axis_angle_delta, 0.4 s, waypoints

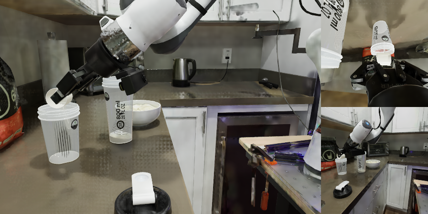R 725 21 159, 77 -15 -63, 20 98 1, 46. Camera 525 563 270, -6 -97 -25, -100 6 0

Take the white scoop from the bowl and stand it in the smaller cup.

position: 0.9 0.1 -0.5; rotation: -0.76 -0.46 0.45 1.0; gripper: 0.7
